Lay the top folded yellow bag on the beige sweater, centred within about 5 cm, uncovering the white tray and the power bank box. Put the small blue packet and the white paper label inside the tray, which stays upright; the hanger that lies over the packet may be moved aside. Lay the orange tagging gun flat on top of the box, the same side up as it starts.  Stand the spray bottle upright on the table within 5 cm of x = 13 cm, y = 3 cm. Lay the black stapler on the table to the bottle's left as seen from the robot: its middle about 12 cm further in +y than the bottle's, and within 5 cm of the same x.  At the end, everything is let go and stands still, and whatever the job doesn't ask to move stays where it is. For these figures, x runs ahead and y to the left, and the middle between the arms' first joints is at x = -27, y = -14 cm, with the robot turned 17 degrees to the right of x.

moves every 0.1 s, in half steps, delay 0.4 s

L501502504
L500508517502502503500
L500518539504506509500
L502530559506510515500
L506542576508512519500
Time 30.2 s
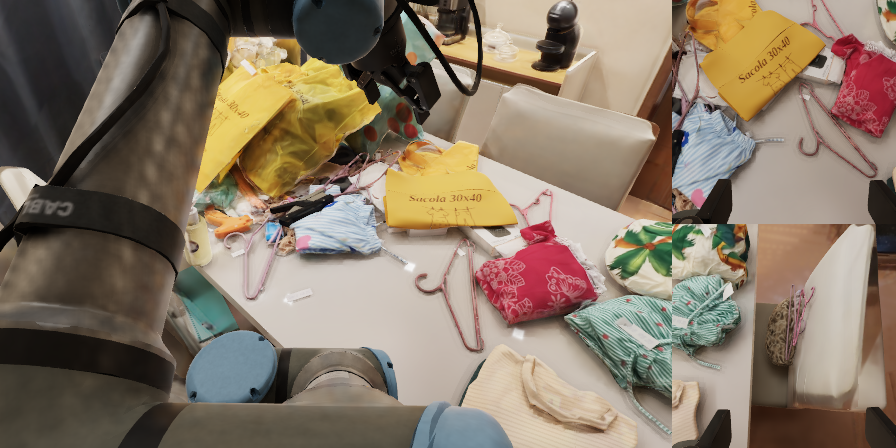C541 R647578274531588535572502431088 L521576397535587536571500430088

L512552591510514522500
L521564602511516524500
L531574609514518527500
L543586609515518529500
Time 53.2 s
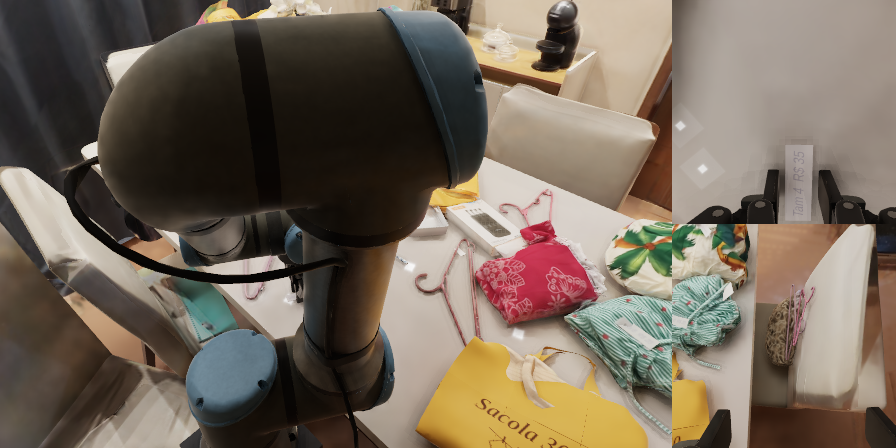C541 R647578274531588535572502431088 L477679397500600500541500409029

L500500500500500500472
L500500500500500500484
L500500500500500500484
L500500500500500500484
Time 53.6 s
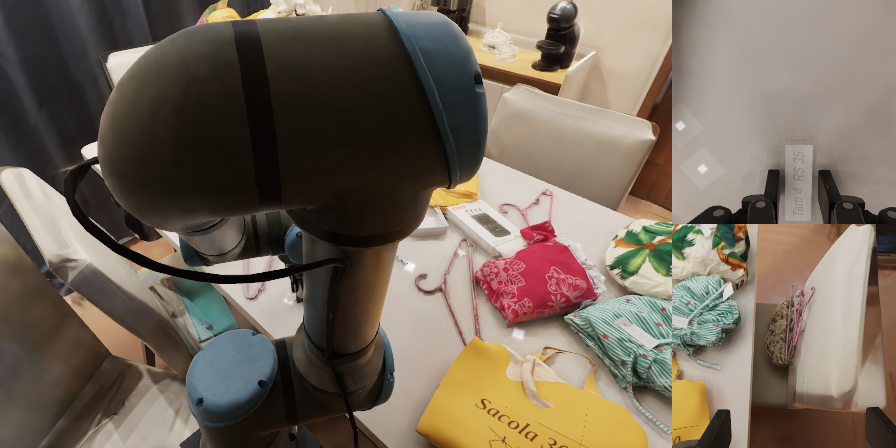C541 R647578274531588535572502431088 L477679397500600500541500409016

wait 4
L500476500
L501452502
L520428523
L540426538
L559426551
L561430553
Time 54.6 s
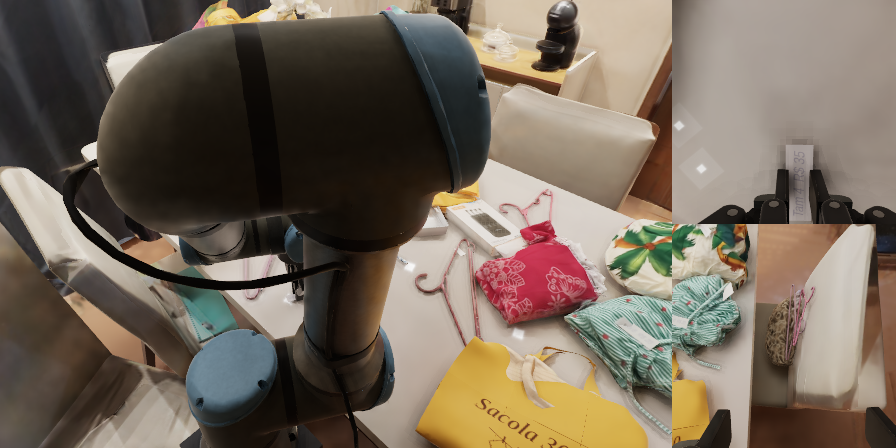C541 R647578274531588535572502431088 L478676397500600500541500409016

L564434555
L564434555
L564434555
L563434556
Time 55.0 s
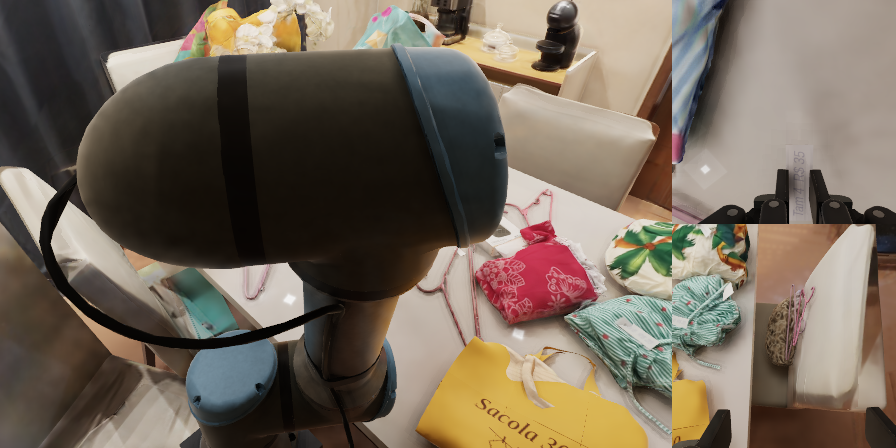C541 R647578274531588535572502431088 L488661406500600500541500409016

L539460536
L517484515
hold
hold
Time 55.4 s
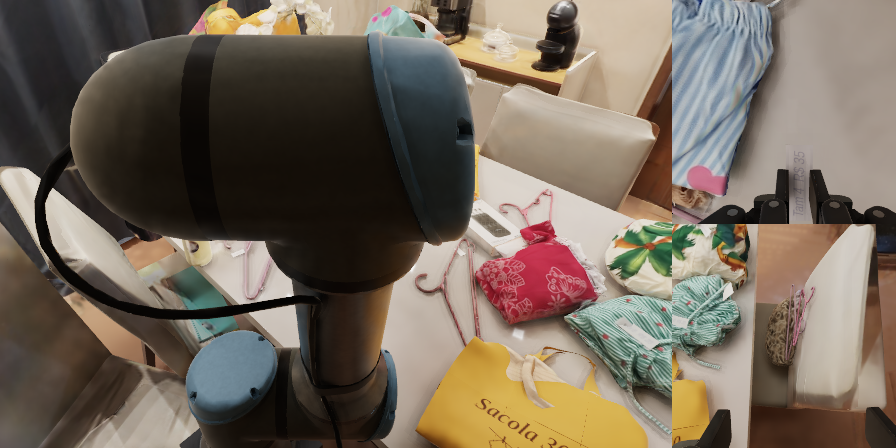C541 R647578274531588535572502431088 L499649416500600500541500409016

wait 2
L508498512
L530500545500508500490
L565506589500514500490
L603520623500522500490
L638540638500524500490
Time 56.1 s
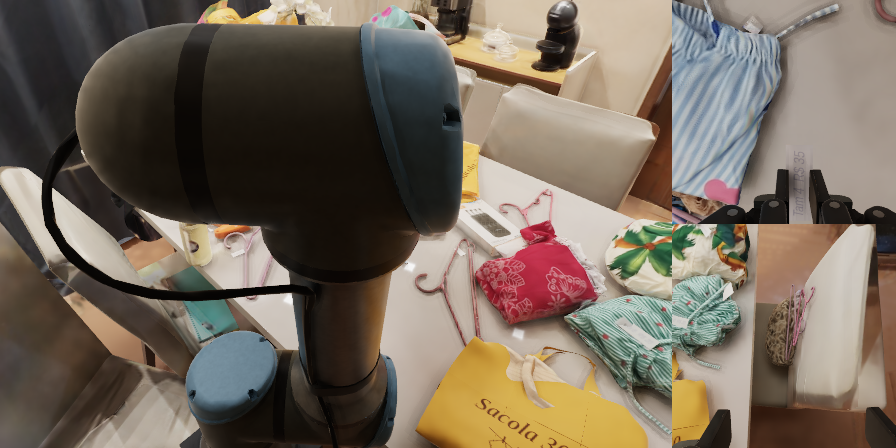C541 R647578274531588535572502431088 L501648417500600500541500409016

L662562639500528500490
L674580623500526500490
L669590598500524500490
L643584567500520500490
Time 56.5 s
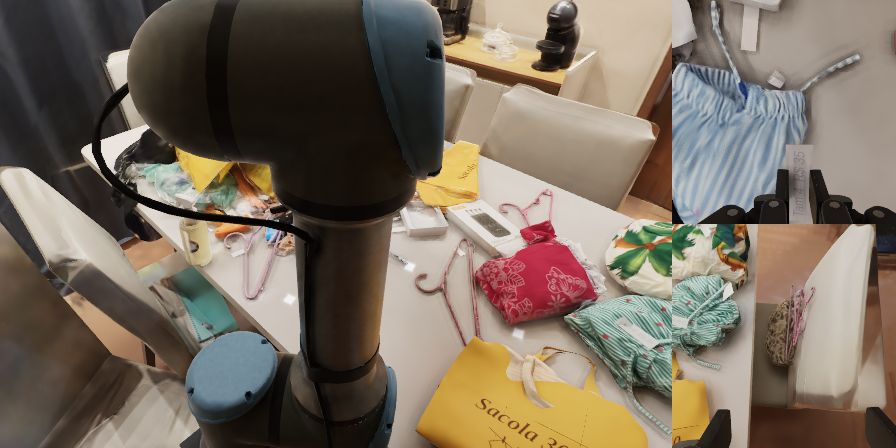C541 R647578274531588535572502431088 L517651436500600500530500405016

L595560539500514500490
L543528517
L511506505
hold
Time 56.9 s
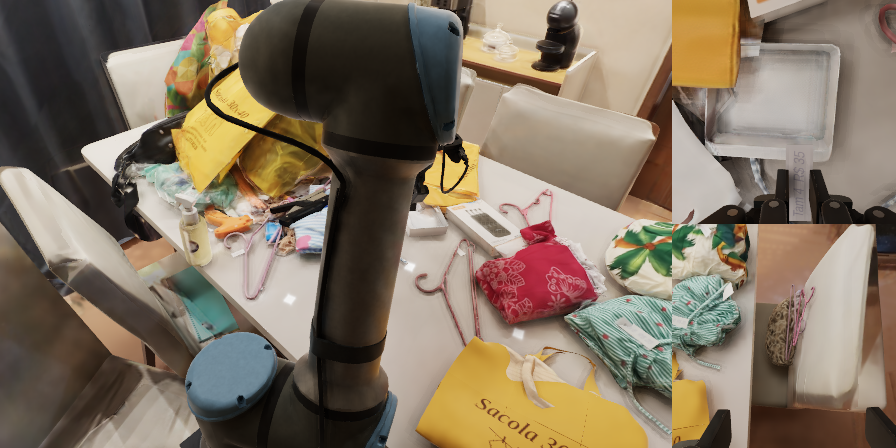C541 R647578274531588535572502431088 L547666455500600500515500401016

hold
hold
L500510500
L500518500
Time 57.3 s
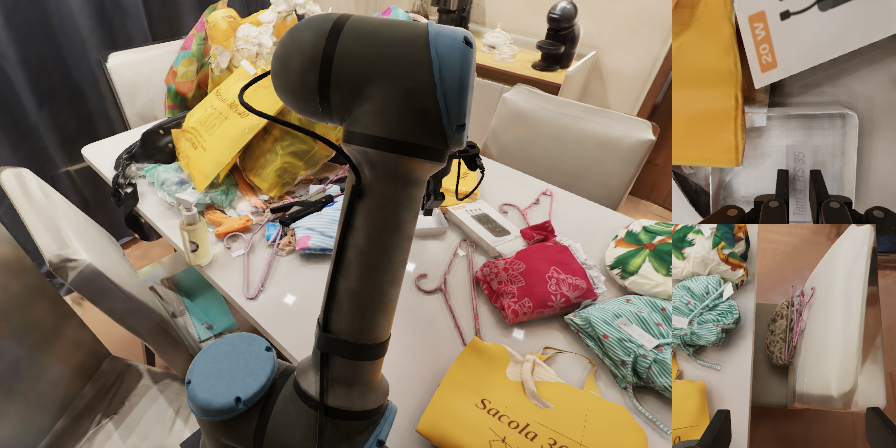C541 R647578274531588535572502431088 L553670457500600500512500401016

L500528500
L500530500
L500530500
L499530498
L499522498
L499516498
L499510498
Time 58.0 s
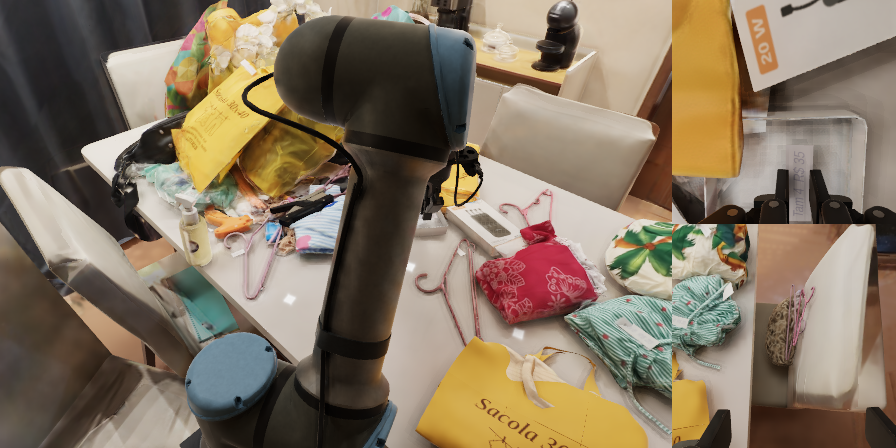C541 R647578274531588535572502431088 L553675458500600500512500401016

L499510498
L499508498500500500514
L500506500500500500510
L499504498498500501510
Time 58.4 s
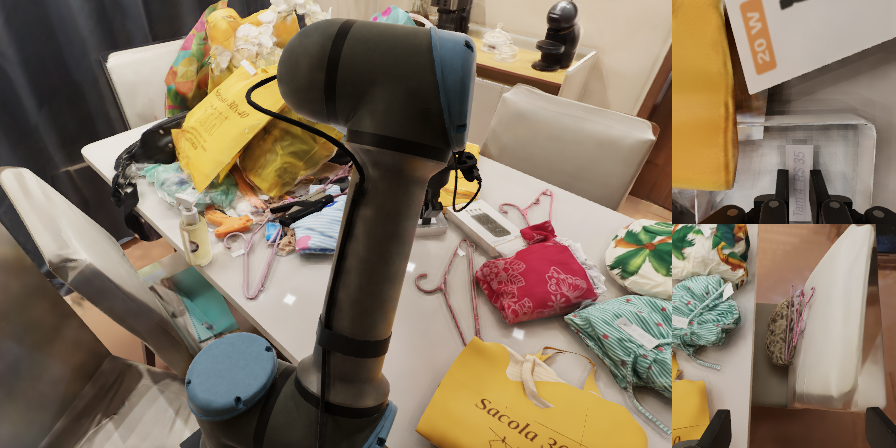C541 R647578274531588535572502431088 L553677458500600500512500401016

hold
hold
hold
hold
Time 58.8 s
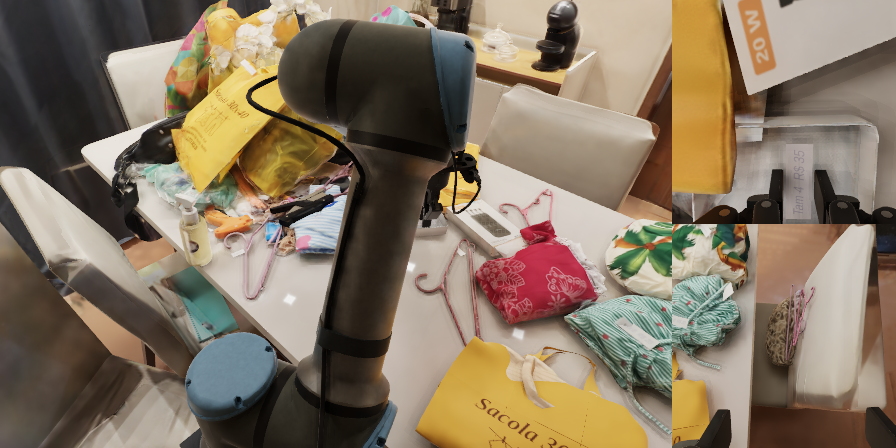C541 R647578274531588535572502431088 L553678457500600500512500401028

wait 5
L498474501
L498450501
L472426505502488499511
L445424508502476499511
L419426509502464499523
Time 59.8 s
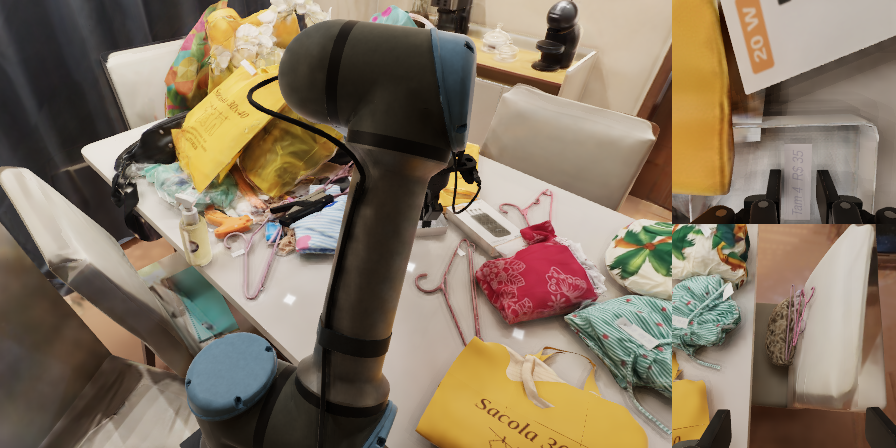C541 R647578274531588535572502431088 L553678457499600499512499401026

L416430509500462500513
L414432508500462500525
L414432508500462500513
L414432508500464500525
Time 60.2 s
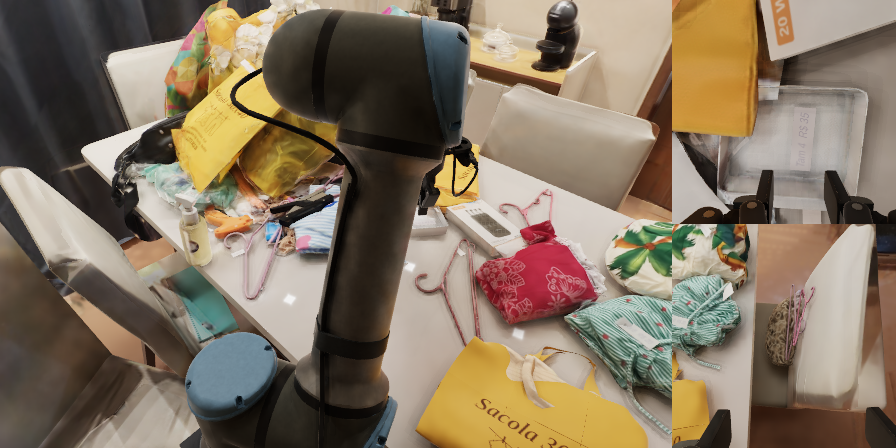C541 R647578274531588535572502431088 L545665458500600500524500403037

L414432508500462500513
L444456507500476500512
L476478504502490499500
hold
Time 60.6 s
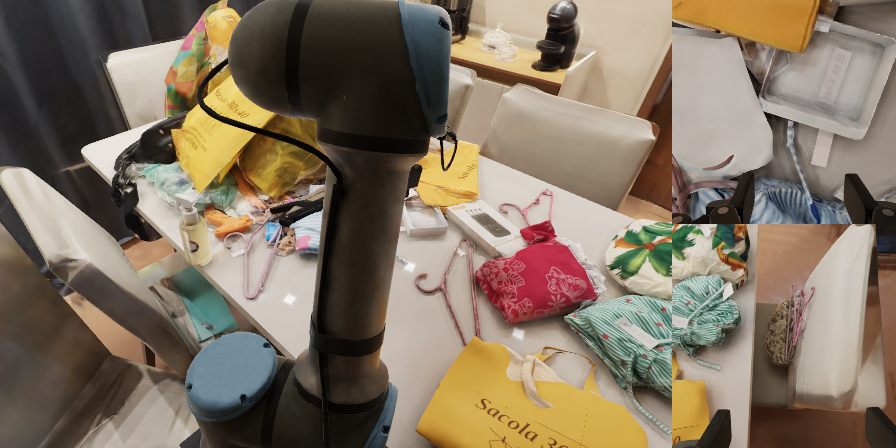C541 R647578274531588535572502431088 L529653460500600500547500412062

hold
hold
hold
L447516512500498500500
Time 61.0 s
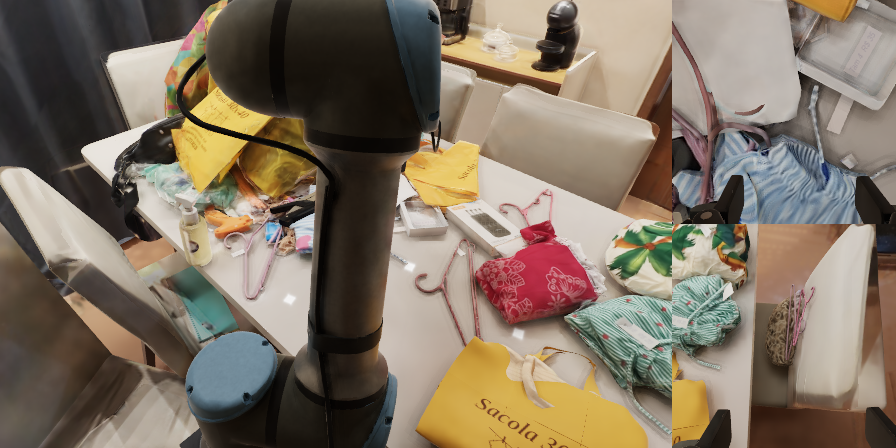C541 R647578274531588535572502431088 L522647461500600500555500417074

L337552531500494500500
L239584533500490500500
L307562518500492500500
L370542501
L453516498
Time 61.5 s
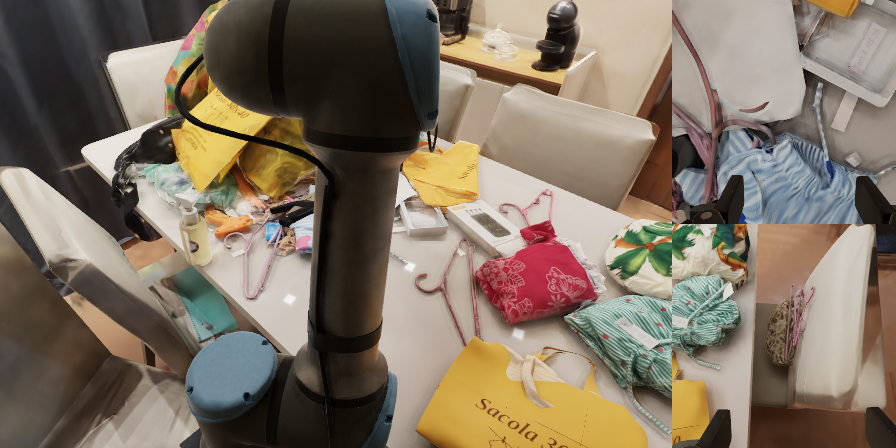C541 R647578274531588535572502431088 L512650463500600500556500417074

L462514497
hold
hold
hold
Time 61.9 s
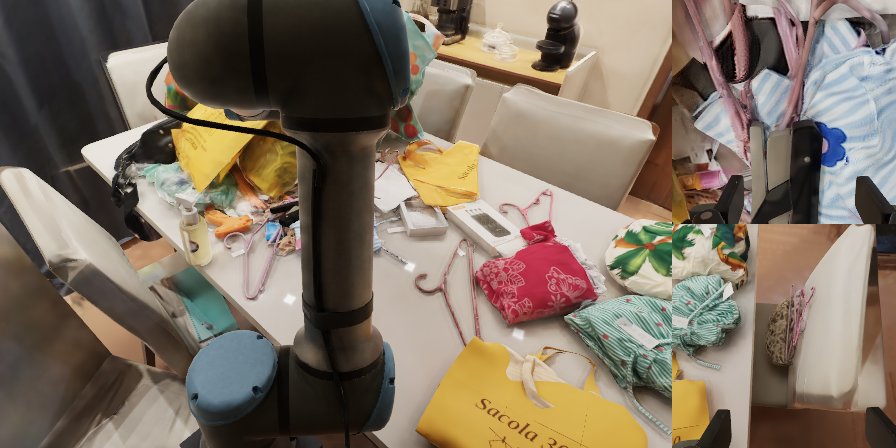C541 R647578274531588535572502431088 L481660465500600500559500419074

hold
L502512499
L502522499
L503528501
L501528502
L500528500
L500528500
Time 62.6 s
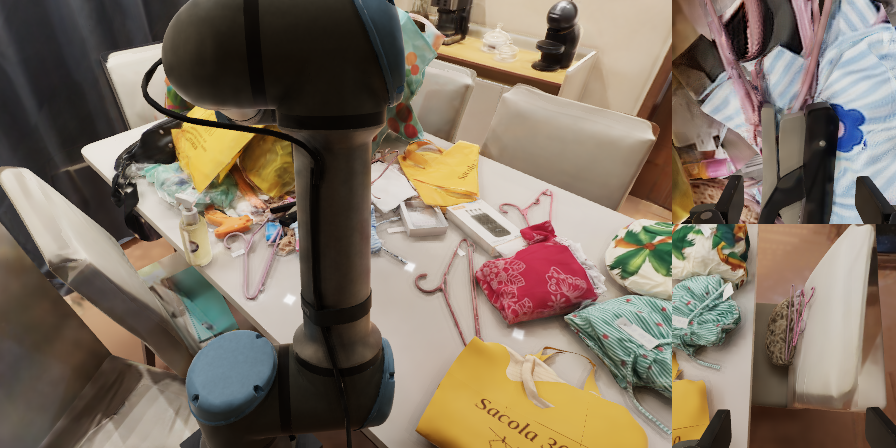C541 R647578274531588535572502431088 L482662465500600500559500419074

L500528500
L500530500
L500522500
L500514500
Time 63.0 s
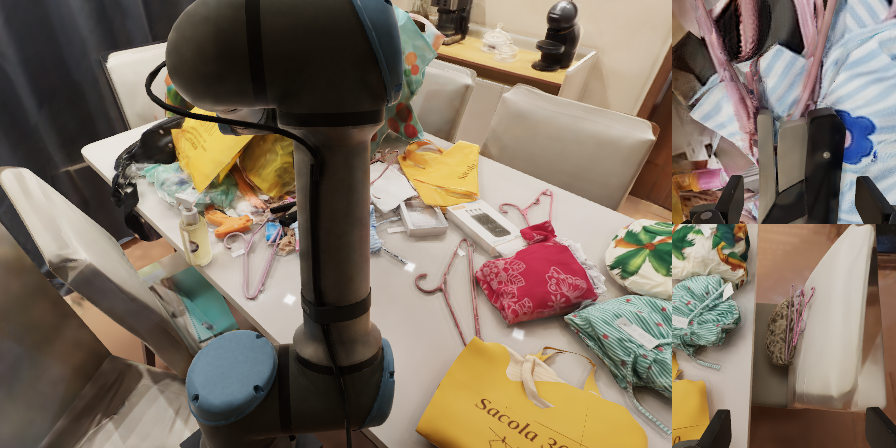C541 R647578274531588535572502431088 L482667465500600500559500419074

L500506500
L500508500
L501506497500500500460
L501504497500500500460
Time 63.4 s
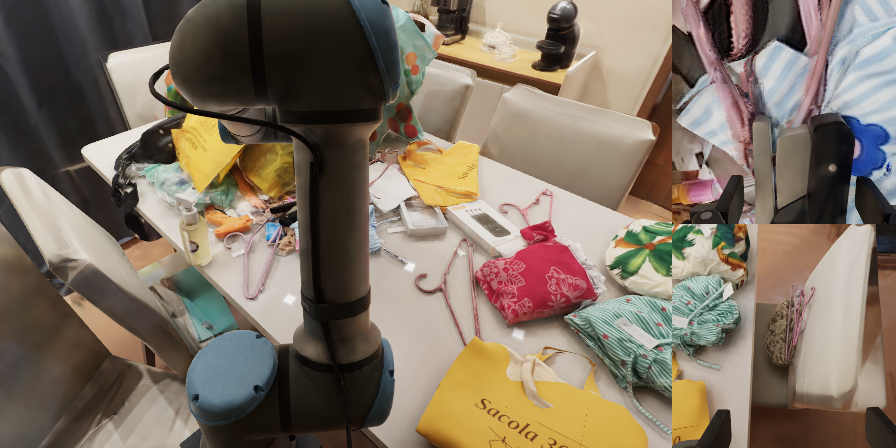C541 R647578274531588535572502431088 L482671465500600500559500419074

L501502497500500500460
L500500500500500500460
L500500500500500500460
L500500500500500500460
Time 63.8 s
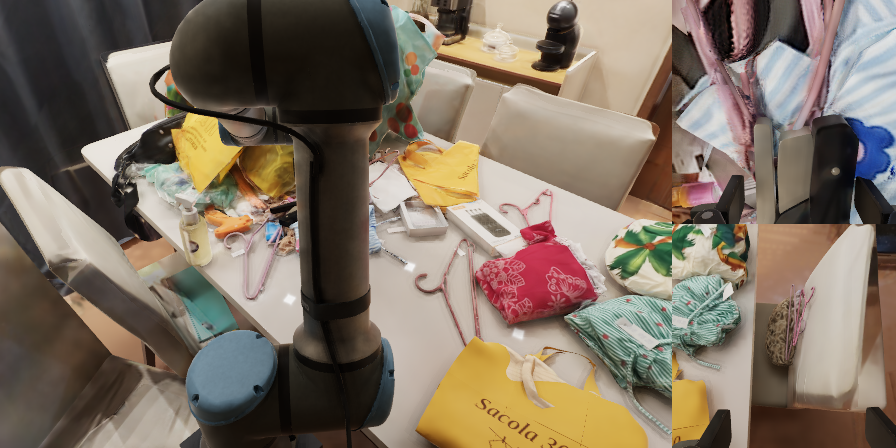C541 R647578274531588535572502431088 L482672465500600500559500419061

hold
hold
hold
hold
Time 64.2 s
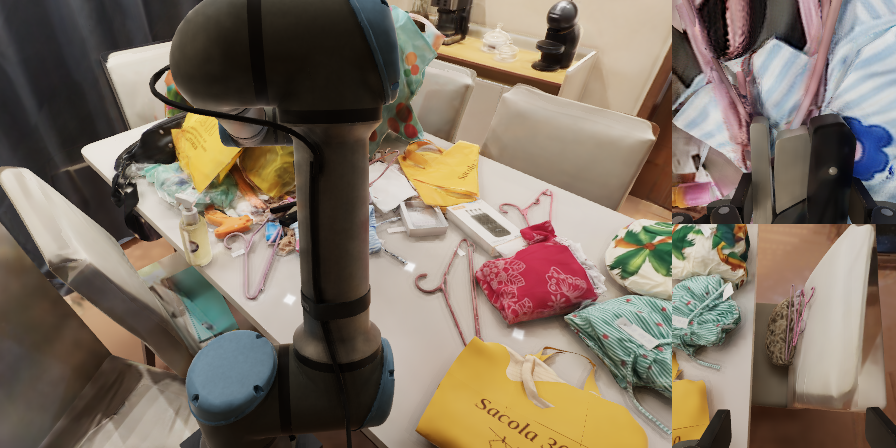C541 R647578274531588535572502431088 L482672465500600500559500419061

L501468497
L501438494500498500490
L512414465500482500490
L523418434500466500490
L530420409500456500490
L531422406500458500490
L520450440500474500490
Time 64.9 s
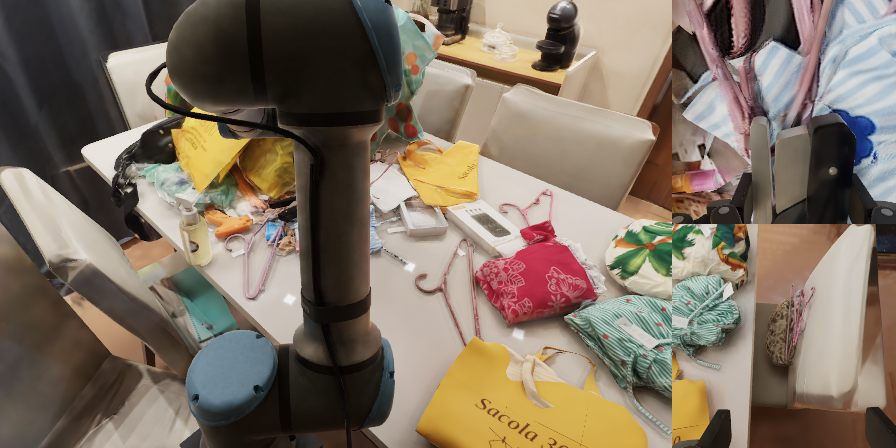C541 R647578274531588535572502431088 L482663463500600500561500421061

L509478474500490500490
hold
hold
L507506488
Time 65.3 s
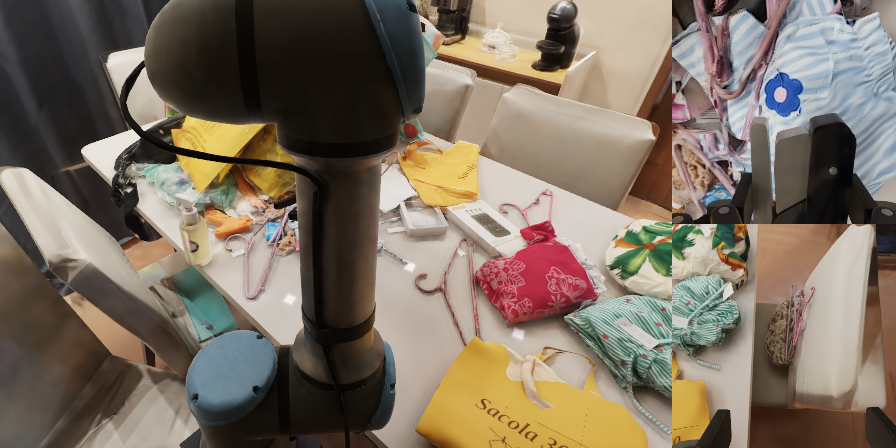C541 R647578274531588535572502431088 L487650447500600500579500439061

L522520454
L544538405
L558554361
L560568333502498499490
L553574323
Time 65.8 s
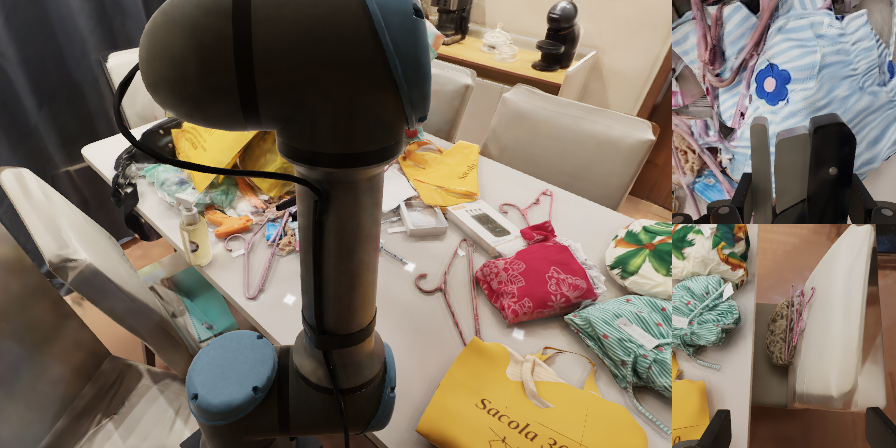C541 R647578274531588535572502431088 L490652442500600499579500439061

L545570331
L532558359
L519538407
L508518458
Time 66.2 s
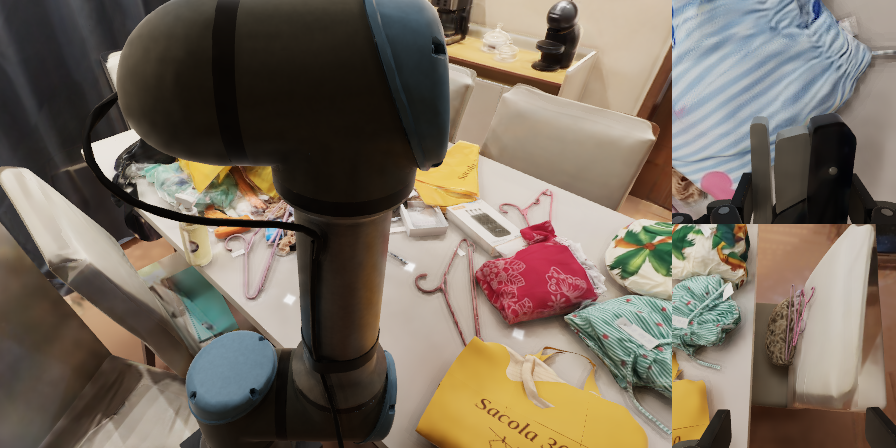C541 R647578274531588535572502431088 L499663416500600500580500440061

L502504492
hold
hold
hold
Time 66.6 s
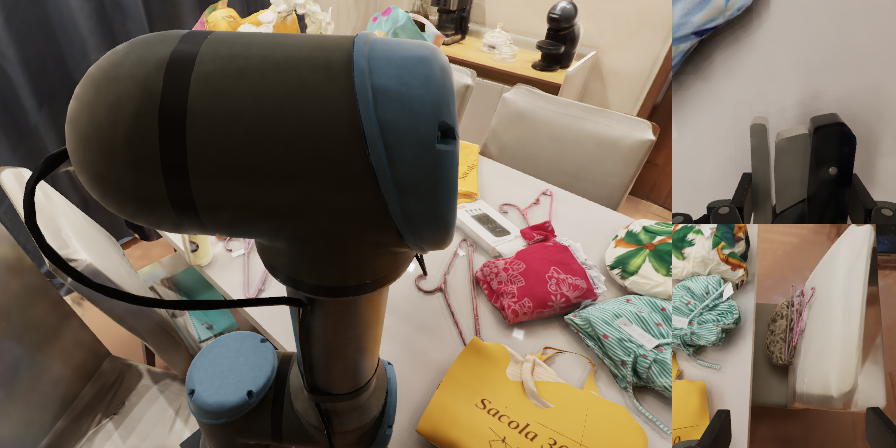C541 R647578274531588535572502431088 L503671397500600500580500440061

L500510500
L500520500
L500528500
L500528500
L500520500
L499512498
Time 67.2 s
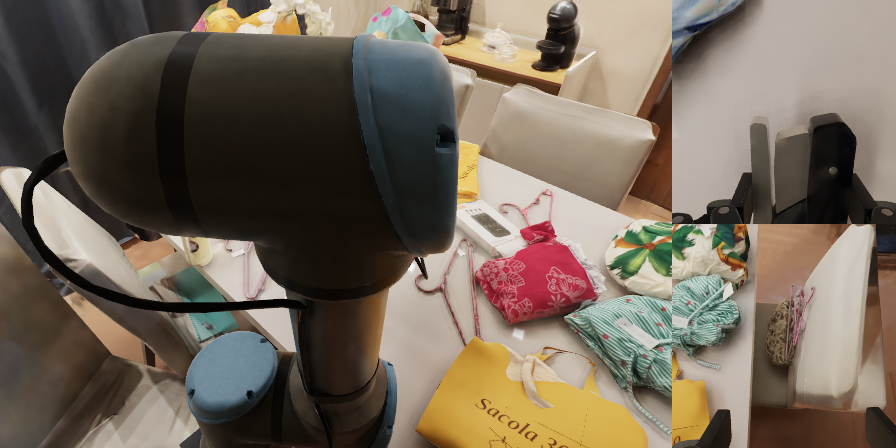C541 R647578274531588535572502431088 L503672397500600500580500440061

L499508498
L500508500
L500506500500500500514
L500502500500500500514
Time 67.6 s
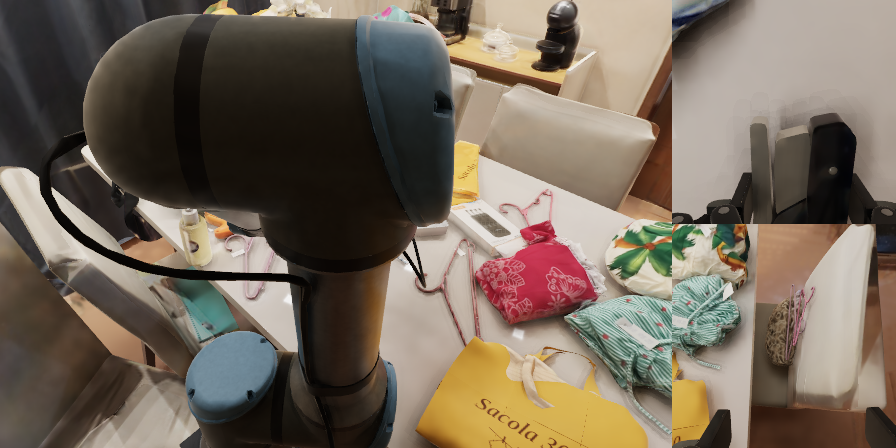C541 R647578274531588535572502431088 L503676397500600500580500440061

L500500500500500500513
L500500500500500500510
hold
hold
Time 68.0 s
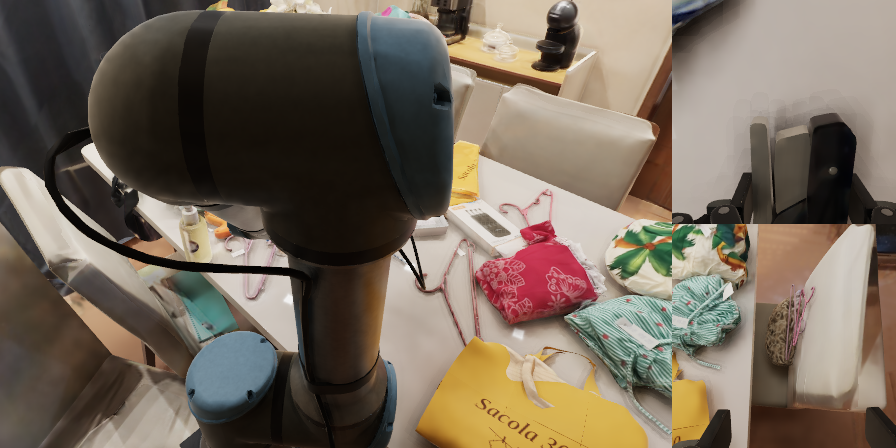C541 R647578274531588535572502431088 L503677397500600500580500440070

hold
hold
hold
hold
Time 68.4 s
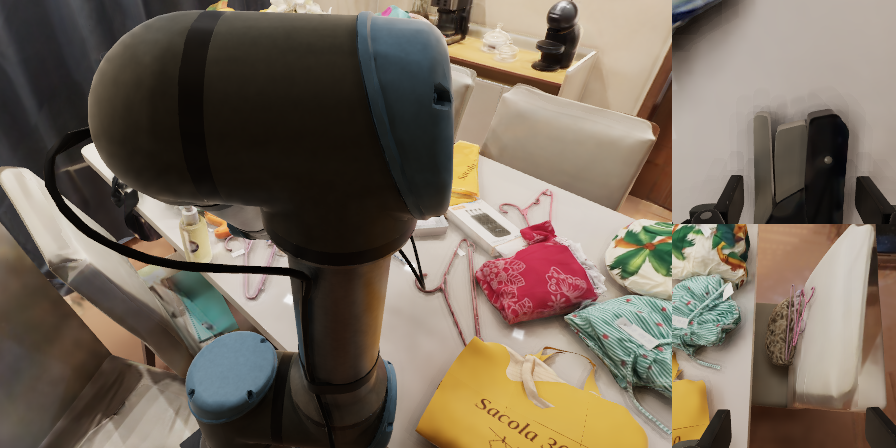C541 R647578274531588535572502431088 L503677397500600500580500440075

hold
L498472501
L498444501
L469422514501486502500
L440422522500470500500
L417424530500460500492
L417424530500460500492
L415426531501460502488
L413424533501460502500
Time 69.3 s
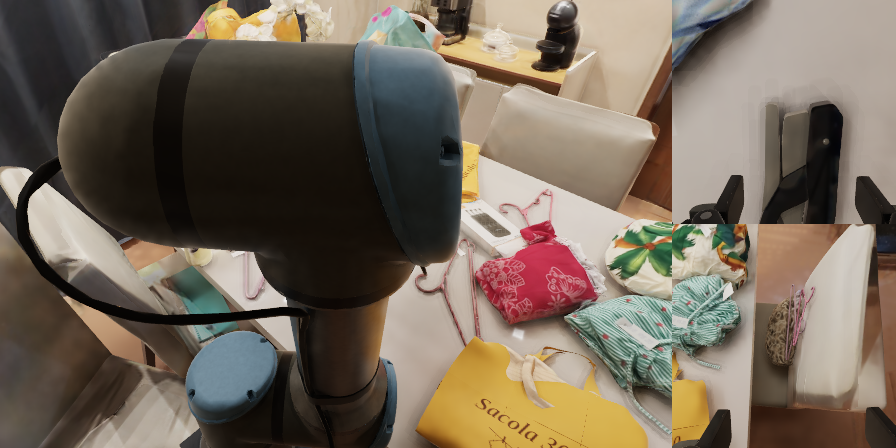C541 R647578274531588535572502431088 L496664399500600500586500449075

L413426533500460500492
L413426533500460500500
L414426530500460500492
L414426530500460500500
